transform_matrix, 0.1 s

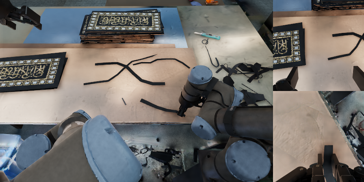R 264 -215 25, 0 0 -100, -87 49 0, 17. L 373 403 439, 50 0 -87, 0 -100 0, 88. Camera -113 -2 762, 57 3 -82, 3 -100 -1
right matrix: -0.486 -0.874 0.001 0.264 -0.874 0.486 -0.002 -0.215 0.001 -0.001 -1.000 0.025; gripper: 0.017
left matrix: 0.867 0.000 0.498 0.373 0.002 -1.000 -0.003 0.403 0.498 0.004 -0.867 0.439; gripper: 0.088

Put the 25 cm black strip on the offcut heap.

right matrix: -0.486 -0.874 0.000 0.302 -0.874 0.486 -0.002 -0.257 0.001 -0.001 -1.000 0.040; gripper: 0.000
